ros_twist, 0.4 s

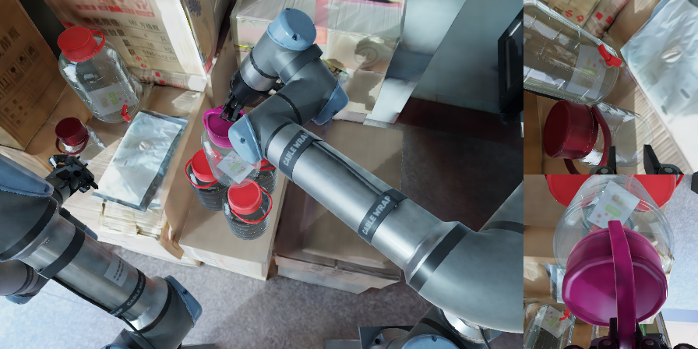R 555 93 1153, 9 48 -87, -98 19 0, 13. L 565 570 908, 79 8 -61, -49 -53 -70, 28. Camera 60 6 1832, 43 0 -90, -3 -100 -2

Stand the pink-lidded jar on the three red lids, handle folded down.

right_twist: {linear: {x: 0.003, y: -0.001, z: 0.002}, angular: {x: 0.00, y: 0.00, z: 0.00}}
right_gripper: {position: 0.000}
left_twist: {linear: {x: 0.000, y: 0.000, z: 0.000}, angular: {x: 0.00, y: 0.00, z: 0.00}}
left_gripper: {position: 0.028}
